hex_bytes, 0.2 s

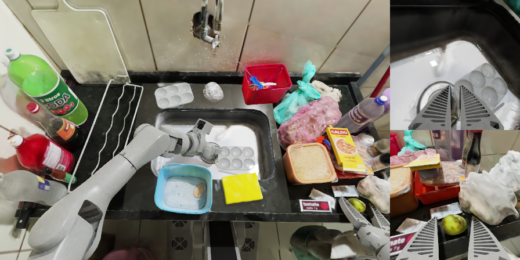R 515 709 76, 20 67 71, 96 1 -27, 75. L 97 837 317, 55 80 22, 75 -36 -55, 19. Camera 735, 0 90 44, 100 1 0

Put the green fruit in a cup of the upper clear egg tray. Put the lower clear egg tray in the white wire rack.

808802803800800800A917FD803805800800800F83
